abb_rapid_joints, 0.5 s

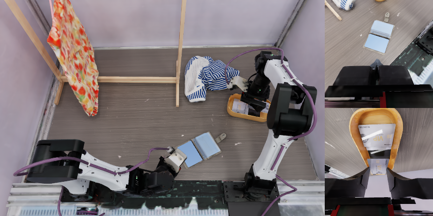R joints -8 113 86 -65 -1 -78, 348 -383 73, -2 2 -100, 94 -34 -3, 54. L joints -92 87 28 21 -41 -27, 89 -30 58, 63 -61 -48, -70 -72 0, 0. Camera -172 0 960, 50 2 -87, 0 -100 -3
T_ROB_R: MoveAbsJ [-8.0,112.6,86.1,-64.6,-0.6,-77.6], vmax, fine, tool0;
T_ROB_R: g_MoveTo 53.6;
T_ROB_L: MoveAbsJ [-91.7,87.0,27.8,20.9,-41.0,-26.8], vmax, fine, tool0;
T_ROB_L: g_MoveTo 0.0;

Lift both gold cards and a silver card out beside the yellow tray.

T_ROB_R: MoveAbsJ [-7.2,103.1,76.7,-63.3,-0.9,-32.6], vmax, fine, tool0;
T_ROB_R: g_MoveTo 49.6;
